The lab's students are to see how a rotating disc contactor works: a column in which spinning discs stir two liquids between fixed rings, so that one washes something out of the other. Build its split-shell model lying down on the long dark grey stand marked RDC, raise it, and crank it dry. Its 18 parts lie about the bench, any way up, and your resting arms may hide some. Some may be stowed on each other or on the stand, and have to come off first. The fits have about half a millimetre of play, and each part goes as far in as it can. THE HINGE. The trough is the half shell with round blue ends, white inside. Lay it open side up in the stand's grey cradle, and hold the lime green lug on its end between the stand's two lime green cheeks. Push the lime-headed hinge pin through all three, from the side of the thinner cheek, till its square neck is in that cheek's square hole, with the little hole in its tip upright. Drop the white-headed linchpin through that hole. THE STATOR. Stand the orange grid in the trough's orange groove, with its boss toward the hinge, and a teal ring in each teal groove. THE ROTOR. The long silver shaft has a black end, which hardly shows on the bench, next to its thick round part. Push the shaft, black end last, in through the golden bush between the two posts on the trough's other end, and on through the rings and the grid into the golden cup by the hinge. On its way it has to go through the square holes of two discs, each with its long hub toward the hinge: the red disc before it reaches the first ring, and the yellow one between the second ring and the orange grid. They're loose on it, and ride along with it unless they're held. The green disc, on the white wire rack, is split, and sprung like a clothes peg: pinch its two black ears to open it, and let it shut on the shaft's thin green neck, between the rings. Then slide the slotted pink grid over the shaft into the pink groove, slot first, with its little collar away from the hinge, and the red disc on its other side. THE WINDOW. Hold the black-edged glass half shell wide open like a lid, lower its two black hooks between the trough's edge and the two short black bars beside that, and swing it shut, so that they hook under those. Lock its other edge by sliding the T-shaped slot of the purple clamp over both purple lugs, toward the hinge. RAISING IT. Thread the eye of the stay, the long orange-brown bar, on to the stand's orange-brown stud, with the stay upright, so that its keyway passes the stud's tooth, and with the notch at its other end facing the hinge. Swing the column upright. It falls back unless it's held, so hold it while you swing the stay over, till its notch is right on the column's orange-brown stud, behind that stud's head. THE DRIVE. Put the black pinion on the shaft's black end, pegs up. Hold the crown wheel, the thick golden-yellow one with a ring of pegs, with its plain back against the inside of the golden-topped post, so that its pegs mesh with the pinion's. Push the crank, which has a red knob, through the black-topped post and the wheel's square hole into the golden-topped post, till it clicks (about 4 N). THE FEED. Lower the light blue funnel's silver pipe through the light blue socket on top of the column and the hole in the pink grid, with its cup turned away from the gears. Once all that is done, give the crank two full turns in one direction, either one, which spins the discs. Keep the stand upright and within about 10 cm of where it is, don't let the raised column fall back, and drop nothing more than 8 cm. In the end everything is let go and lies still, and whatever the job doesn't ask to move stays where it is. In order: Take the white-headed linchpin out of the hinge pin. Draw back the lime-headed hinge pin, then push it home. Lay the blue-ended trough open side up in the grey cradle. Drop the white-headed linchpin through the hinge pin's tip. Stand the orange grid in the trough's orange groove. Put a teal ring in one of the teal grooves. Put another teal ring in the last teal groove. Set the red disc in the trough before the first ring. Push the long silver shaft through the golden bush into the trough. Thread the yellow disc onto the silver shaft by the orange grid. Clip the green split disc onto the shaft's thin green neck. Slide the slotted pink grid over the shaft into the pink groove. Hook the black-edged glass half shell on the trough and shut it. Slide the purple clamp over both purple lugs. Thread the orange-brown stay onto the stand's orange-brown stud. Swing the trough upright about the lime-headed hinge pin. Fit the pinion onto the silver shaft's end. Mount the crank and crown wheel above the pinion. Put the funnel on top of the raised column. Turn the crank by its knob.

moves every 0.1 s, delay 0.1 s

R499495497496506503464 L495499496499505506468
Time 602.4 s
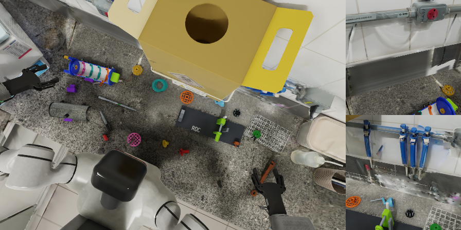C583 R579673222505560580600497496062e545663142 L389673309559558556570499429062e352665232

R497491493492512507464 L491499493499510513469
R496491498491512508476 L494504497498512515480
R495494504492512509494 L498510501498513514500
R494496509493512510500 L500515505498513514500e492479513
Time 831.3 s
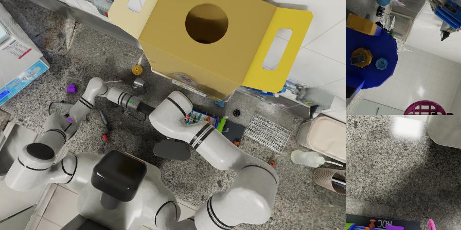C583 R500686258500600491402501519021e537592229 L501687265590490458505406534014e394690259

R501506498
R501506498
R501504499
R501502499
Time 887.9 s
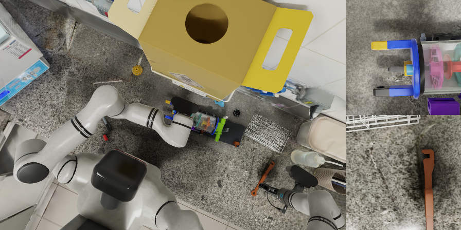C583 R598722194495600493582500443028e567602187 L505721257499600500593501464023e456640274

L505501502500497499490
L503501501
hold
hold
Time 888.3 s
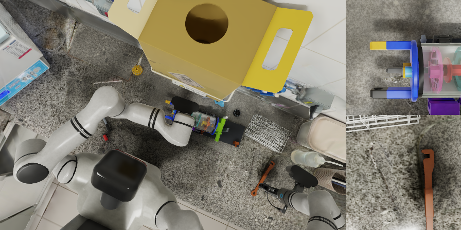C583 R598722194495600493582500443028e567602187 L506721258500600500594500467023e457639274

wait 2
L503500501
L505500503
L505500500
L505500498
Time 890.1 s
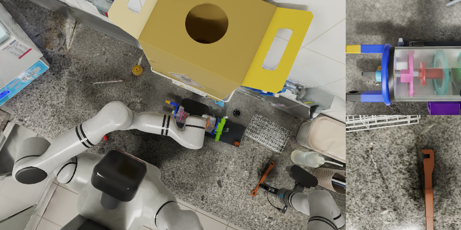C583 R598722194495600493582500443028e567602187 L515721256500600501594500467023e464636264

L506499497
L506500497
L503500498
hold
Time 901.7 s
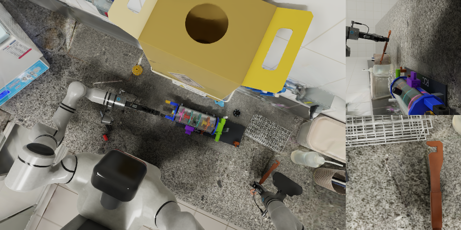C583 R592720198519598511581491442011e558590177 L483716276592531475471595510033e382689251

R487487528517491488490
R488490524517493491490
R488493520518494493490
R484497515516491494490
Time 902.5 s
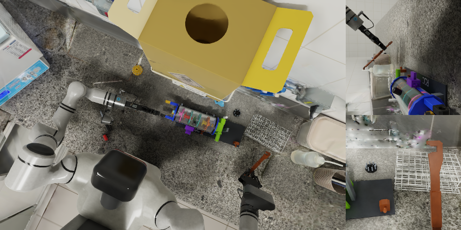C583 R582713216535572560590491457011e567604178 L483716276592531475471595510033e382689251

R482506517515499491490
R483507517516499492490
R485507518517498493490
R486508519518496495490e494563500
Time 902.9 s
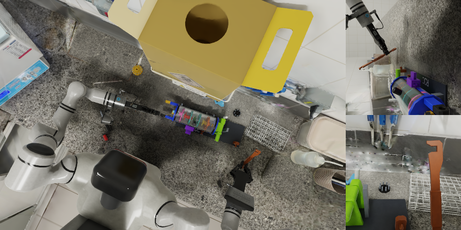C583 R576715224542551575590487459011e573633175 L483716276592531475471595510033e382689251

R488506520518495496490e491556506
R490504513511496498490
R494503511510497500490
R498502513512497499490
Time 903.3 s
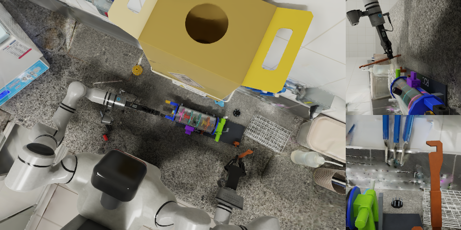C583 R572717230539532586592491462012e570652175 L483716276592531475471595510033e382689251

R496502513512497499490
R496501507507498500490e494517507
R498500506505499500490e496512508
R501499509506499500490
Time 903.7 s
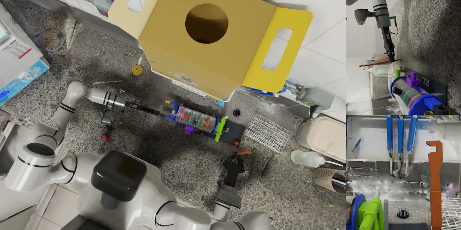C583 R571718234536520591593495464012e567660176 L483716276592531475471595510033e382689251

R501500508506499501490
R501500505505499501490
R501499505505499500490
R501499506505499500490
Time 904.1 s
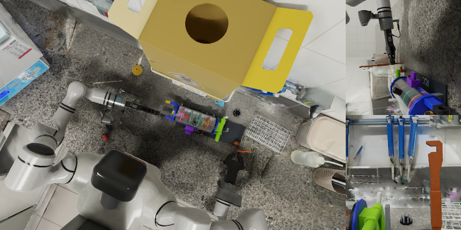C583 R572718237534514593594498466012e566663176 L483716276592531475471595510033e382689251

R500499506505499501490
R500499504504499500490
hold
hold
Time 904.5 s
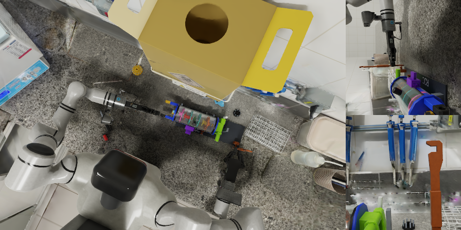C583 R572718238533509594594500467012e564665177 L483716276592531475471595510033e382689251

hold
hold
hold
hold
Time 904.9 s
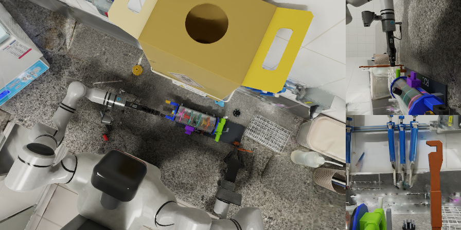C583 R572718238533508594594500467012e564666177 L483716276592531475471595510033e382689251

hold
R501501501 L504502499
R501502503 L509505497
R501502504 L512506496
R502501505 L512505496
R502500505 L511504497
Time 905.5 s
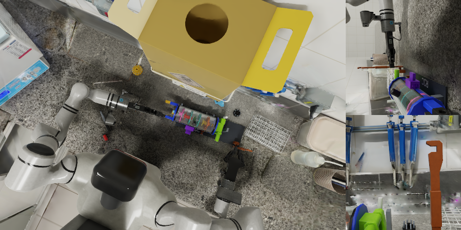C583 R572718239533508594594500467012e564666177 L486718275592531475471595510033e383690250

R502500505 L510503497
R502500503 L508503498
R501500502 L505502499
R501500502e501500507 L504501499
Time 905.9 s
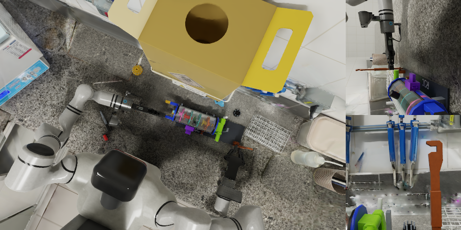C583 R572719241533508594594501467012e564666178 L490719274592531475471595510033e385690250

R501500502e501500508 L505502498e497498503
R501500502 L506502498e497498503
R501500502 L504502501
R501500502 L504502499
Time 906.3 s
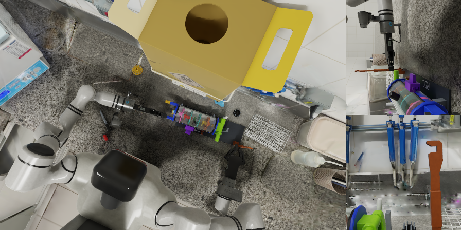C583 R573718242533508594594500467012e564666180 L491720274592531475471595510033e385690251

L503501499
L502500500
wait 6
L500493499500500501500
L500486499
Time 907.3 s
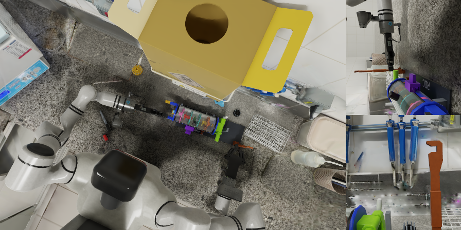C583 R573718242533508594594501467012e564666180 L492720274592531475470595510033e385690252

L500475500502500503500
L501466501502500504500
L500475501503500502500
L502476501503500502500
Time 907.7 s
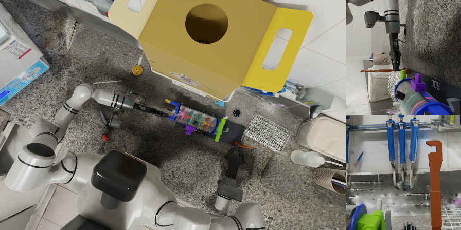C583 R573718242533508594594500467012e564666180 L493710273590535475466594510034e383688255

L504470499502500503500
L504475500503501501500
L505477499502501502500
L508469498501500504500
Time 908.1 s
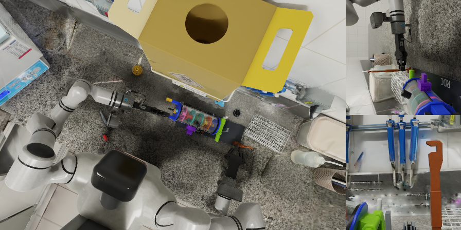C583 R573719242533508594594500467012e564666180 L494701273589539476462592512034e382685261

L506475498503501502500
L508478497504501502500
L511472497502500504500
L509476496503501502500
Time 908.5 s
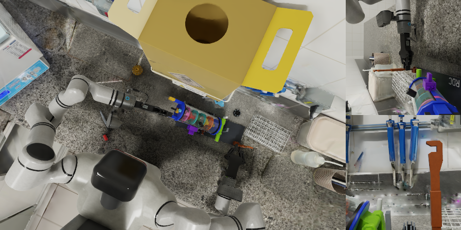C583 R573719242533508594594500467012e564666180 L497690272587544477457590512034e384680270

L510478497503501502500
L515473495502500504500
L513476496503501501500
L513479495503502502500
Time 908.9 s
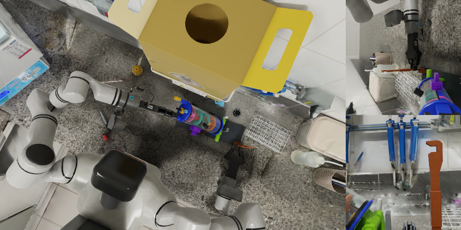C583 R573719242533508594594500467012e564666180 L502681270584549477454587514034e390672281

L517475495502500504500
L514478495503501501500
L515480495503501502500
L521477494502500504500
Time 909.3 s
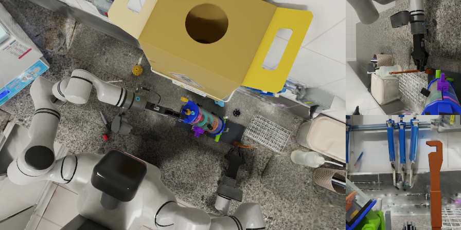C583 R573719242533508594594500467012e565666180 L508673268582553478450585516034e399664289

L517481494503501501500e527480511
L517484494502501502500e527481507
L523481492501500504500
L518482492
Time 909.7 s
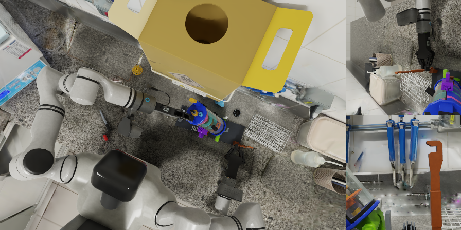C583 R573719242533508594594500467012e565666180 L515666266579557479446582517034e411654294

R499500500498500497490 L518485492502501502500
R498500501496500493490 L524484492502500504500
R498500500498500495490 L519486492502500502500
R498500500498500494490 L520488491502500502500
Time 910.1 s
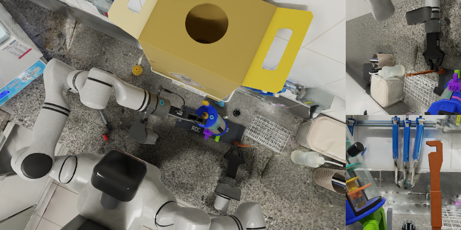C583 R572719242533509594594494467012e565666181 L524660263577561480442579519034e423644295

R497500500497500491490 L526488491502500504500
R498500500498500495490 L520489491501501503500
R498500500499501495490 L521491490501501503500
R498500500498500492490 L527491489502501504500
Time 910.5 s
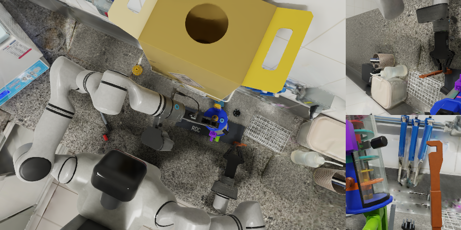C583 R571719243534509594593483468012e564666181 L533655260574565481439576520034e433635292

R498500500498500495490 L520493489
R498500500498500494490 L516495491501500502500
R498500500497501492490 L519497493501500503500
R498500500499501495490 L513497493
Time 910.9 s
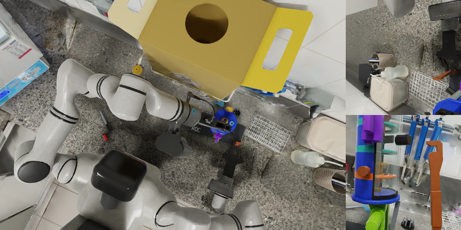C583 R570719243535509593591472469012e564667182 L541653257571568482436573522034e442629288

R498500500499500495490 L508498494
R498501500497500491490 L509499496500500501500
R497501500497500490490 L511499495
R497501500497500491490 L510499495501500502500
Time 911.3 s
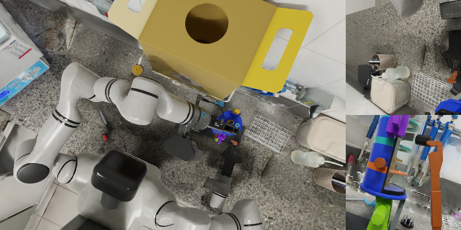C583 R569719243536509593587461470012e563669182 L546652255570569482435572523034e446625284

R498501500497500491490 L509499495
R498501500498501493490 L508499495
R499501500498501494490 L507500497
R498501500498500493490e498502495 L503500498
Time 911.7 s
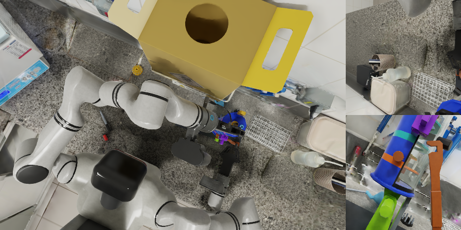C583 R568720244537508593582450472012e562670183 L549652254569570483433571523034e450623281

R498501500497500491490e498502495
R498501500497500491490
R498501500497501491490
R498502500497501491490
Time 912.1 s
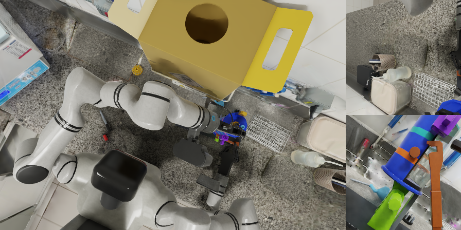C583 R567720244537508592574438475012e561671182 L550652254569570483433571523034e450623280

R498501500498501492490
R498501500498500492490
R498501500498500493490
R499501500499500496490
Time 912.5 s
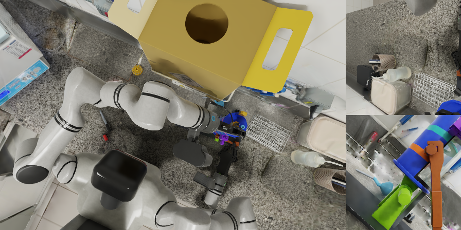C583 R567721244539507592566429477012e560673183 L550652254569570483433571523034e450623280

hold
hold
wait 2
R500500499500500500514
R500500499500500500511
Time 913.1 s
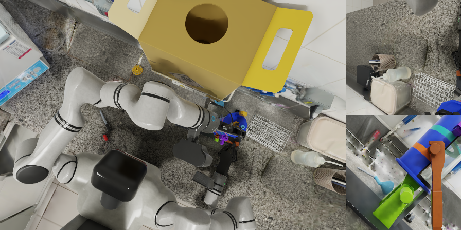C583 R567721244539506592564427478012e559673183 L550652254569570483433571523034e450623280

R499500500500500500509 L500500501
R499501500
R496500493 L499500501
R494500487 L498500501
